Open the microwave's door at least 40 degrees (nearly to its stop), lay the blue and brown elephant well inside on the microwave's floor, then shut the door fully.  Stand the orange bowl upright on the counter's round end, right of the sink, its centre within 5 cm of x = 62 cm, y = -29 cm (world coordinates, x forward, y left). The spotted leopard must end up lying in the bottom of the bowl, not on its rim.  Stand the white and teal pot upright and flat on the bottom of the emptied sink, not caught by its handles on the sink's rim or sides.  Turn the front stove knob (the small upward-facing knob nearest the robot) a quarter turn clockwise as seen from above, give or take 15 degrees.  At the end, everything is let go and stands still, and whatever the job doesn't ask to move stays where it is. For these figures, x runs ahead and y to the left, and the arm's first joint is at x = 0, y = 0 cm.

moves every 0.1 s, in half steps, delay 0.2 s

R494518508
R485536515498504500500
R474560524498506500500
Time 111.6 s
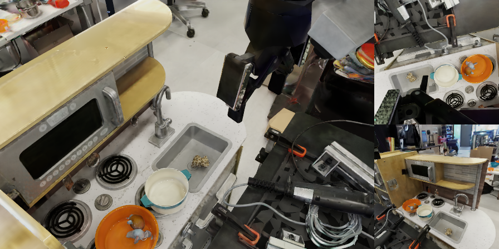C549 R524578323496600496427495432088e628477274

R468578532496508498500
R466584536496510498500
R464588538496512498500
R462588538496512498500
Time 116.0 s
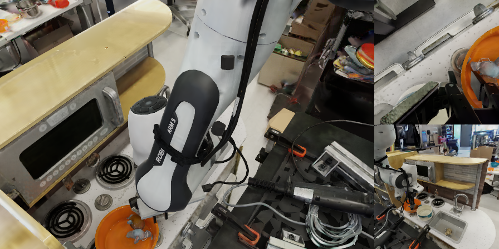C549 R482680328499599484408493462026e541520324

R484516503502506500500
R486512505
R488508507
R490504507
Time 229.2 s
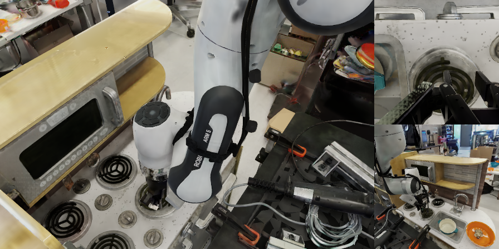C549 R482687342500600500447500415039e541527329

R484502439499462490507
R478508441499462490507
R483510455501470490506
R484526465500474492500
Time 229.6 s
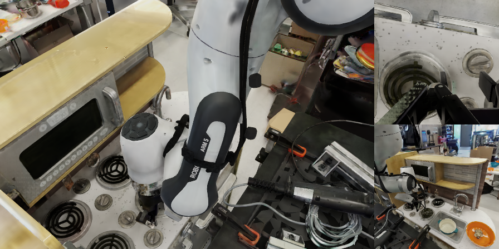C549 R479687330503600497464498407053e539527327

R488538473502478492500
R491540483502482494500
R496544492502488494500
R500544502504492494500
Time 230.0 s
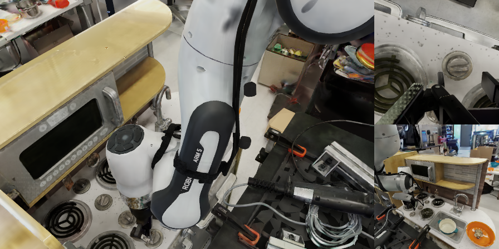C549 R477689324505600495475497403053e538530326

R502540506504496496500
R502534508504496496500
R501532510506496496500
R501530510506496496500e489526487
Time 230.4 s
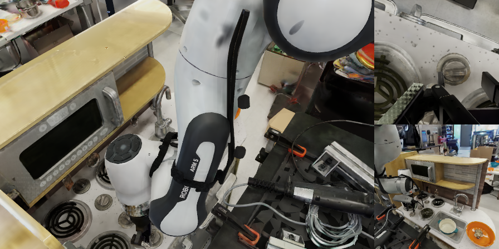C549 R476694323506600495477496403053e537534326

R501530510506498496500
R501530510506498496500
R503526512506498496500
R503520512506498496500
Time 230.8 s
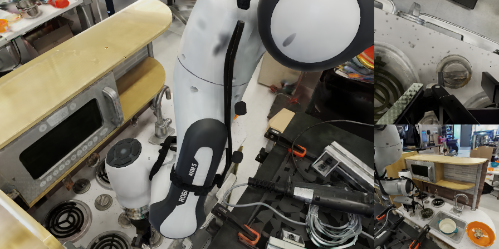C549 R476696322506600494478496403053e536537326

R503516514506498496500
R503512514506498496500
R503510512506498496500
R505510512506500496500
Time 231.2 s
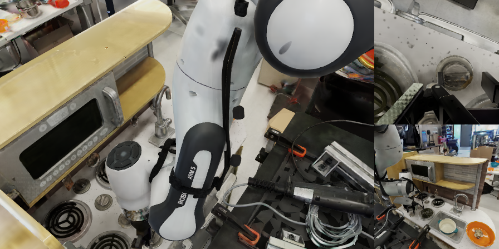C549 R476698322506600494478496403053e536538326

R505508510506500496500
R504506506
R502504502
hold
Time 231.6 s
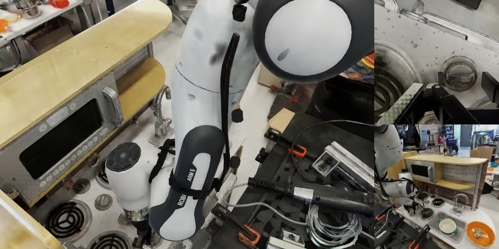C549 R476699324507600496479498402053e535539325

hold
hold
hold
hold
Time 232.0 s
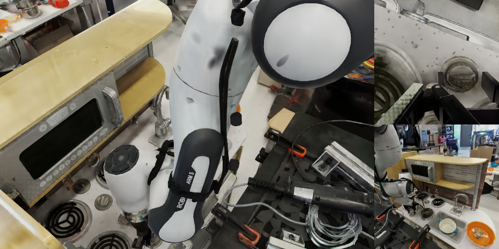C549 R476699324508600497478499402053e535539324

hold
hold
R502498500500498500460
R502498500500498500460
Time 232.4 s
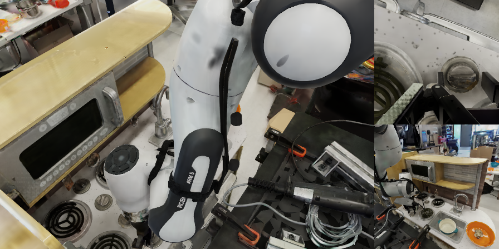C549 R476699324508600497478499402053e535539324

R502498500500500500460
R502498500500500500461
R500498500500500502464
R500498500500500502464
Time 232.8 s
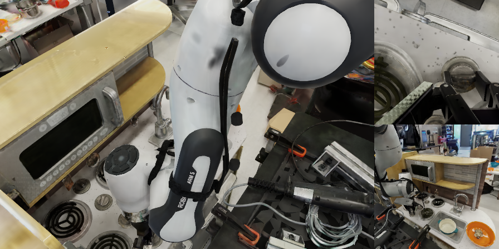C549 R477699324508600498479499402036e535539324

R500498500500500502464
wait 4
R500498500500512500490
R500498500500526500490
R500498500502550500490
R500498500504570498490
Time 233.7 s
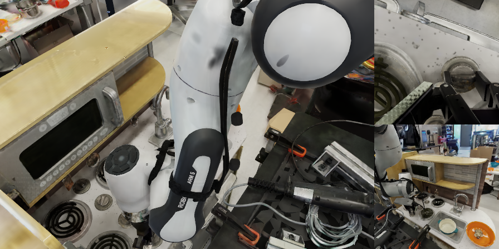C549 R477699324508600498474500403036e535539324

R500498500506588498490
R500498500508598496490
R500498500510604497490
R500498500510606497490
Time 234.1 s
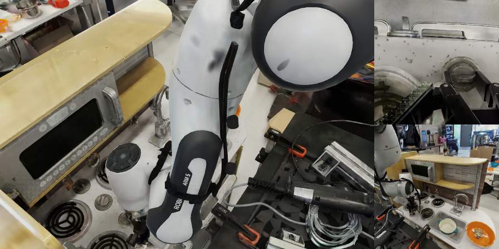C549 R476699324507600496438501421036e534539321

R502498500508606496490
R502498500508608496490
R502498500508604496490
R502498500508598496490
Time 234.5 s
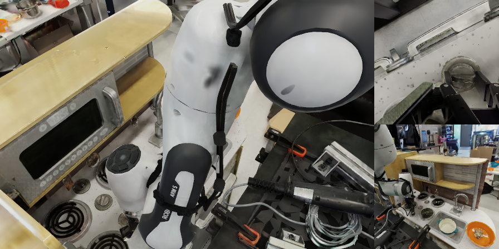C549 R476699324507600497406505465036e532538315

R502498500506582496490
R502498500504570496490
R502498500502546498490
R502498500500526498490
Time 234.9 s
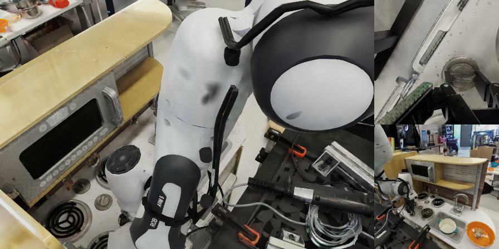C549 R476699324507600498401507510036e530538310

R502498500500514498490
R502498500500508498490
hold
hold
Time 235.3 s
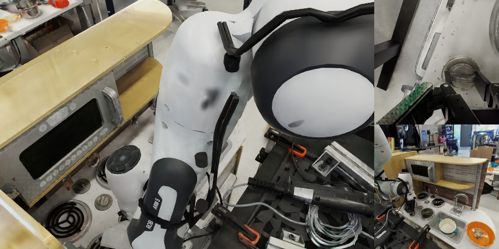C549 R476699324507600498402507520036e530538309

hold
hold
hold
hold
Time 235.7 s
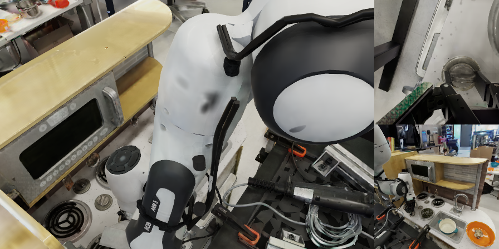C549 R476699324507600498403507522036e530538308

hold
hold
R502498500498498498524
R502498500498498498524
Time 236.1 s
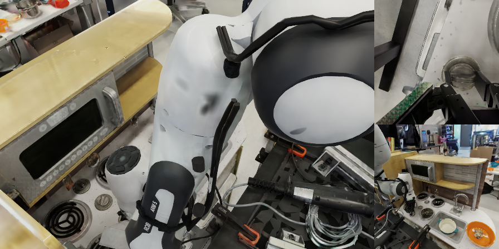C549 R476699324507600498403507522036e530538308

R502498500498500498524
R498500496498500500517
R495502490498500502508
R495504488
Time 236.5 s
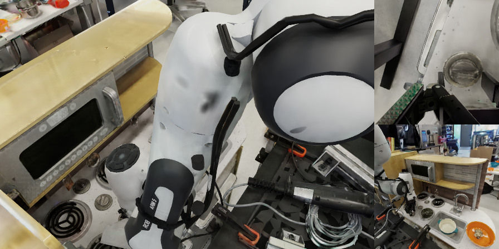C549 R477699326508600498403508522061e530537308

R497504488
R497504490
R496504494
R498504498
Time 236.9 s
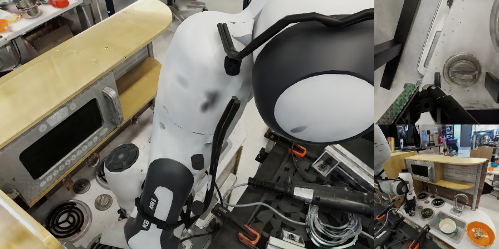C549 R477699325508600498403508521060e530537308

hold
R498504502
R500486502
R500466502
R511434517
R524406530
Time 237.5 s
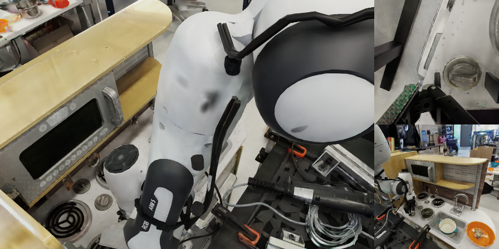C549 R476698324508600498403508521060e530536308

R541386543
R555376549
R561384546
R564396540
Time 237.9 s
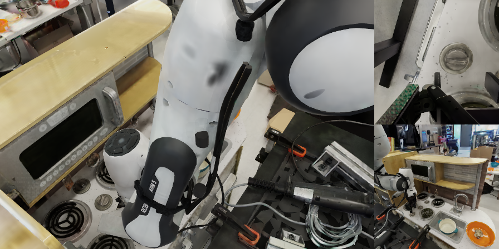C549 R477687330505600498403506522060e533527310

R556416527
R549434519500498494500
R540456508500498494500
R530472504502498494500
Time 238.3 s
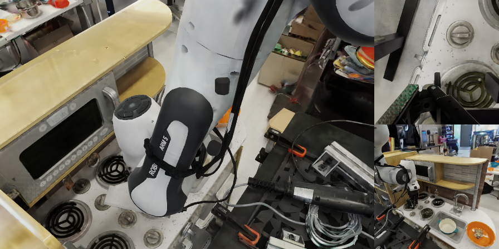C549 R482675336505600497403506523060e539517313

R524482501502498494500
R522488503
R520488503
R518488503
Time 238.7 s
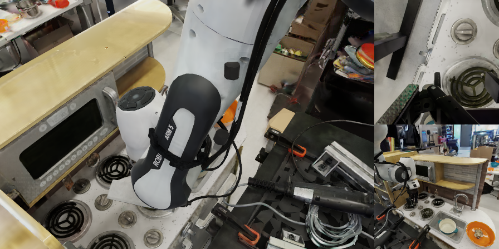C549 R483673336505600497403506523060e540514313

R514488505
R510490503
R506492500
hold
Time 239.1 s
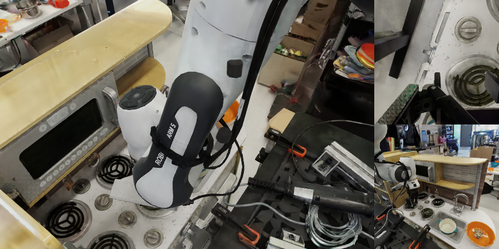C549 R485672336507600497403508522060e541513313

hold
hold
R498504502
R498504502
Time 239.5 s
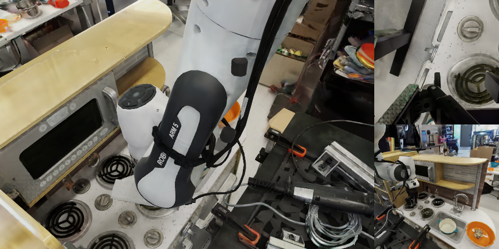C549 R486671336508600498403508521060e541512312

R498504502
R496504500
R496504500
R496504500
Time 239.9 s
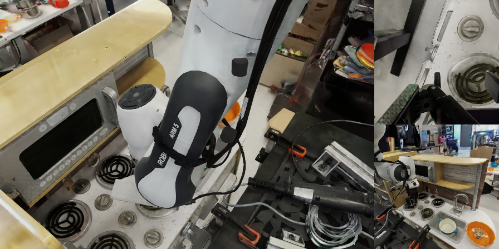C549 R486671336508600498403508522060e541512312

R496504500
R496504500
R496504500
R496504500
R496504500
R496504500
R496504500
R496504500
R496502502
R498502502
hold
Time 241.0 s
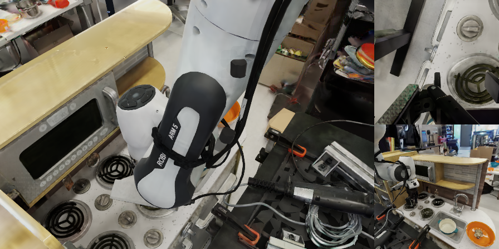C549 R486671336508600498403508522060e541512312

done
